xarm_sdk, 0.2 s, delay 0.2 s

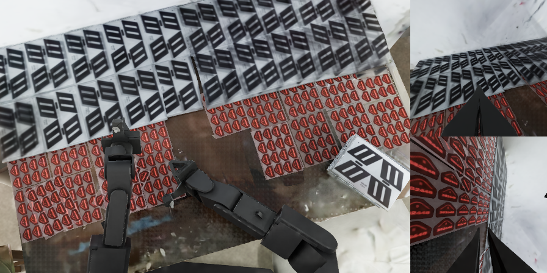R 458 153 67, 53 68 -51, 41 32 85, 14. L 544 293 186, 91 13 -39, 12 -99 -6, 0. Camera 178 34 1373, 28 2 -96, 8 -100 0
right.set_servo_cartesian([457.9, 152.8, 67.0, 120.7, -6.4, 138.6])
right.set_gripper_position(119)
left.set_servo_cartesian([544.0, 293.3, 185.6, -171.3, -66.7, -1.1])
left.set_gripper_position(0)

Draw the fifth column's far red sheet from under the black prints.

right.set_servo_cartesian([516.4, 105.8, 62.5, 122.5, -4.1, 136.0])
right.set_gripper_position(115)
left.set_servo_cartesian([572.3, 247.7, 160.0, -173.9, -62.4, -4.8])
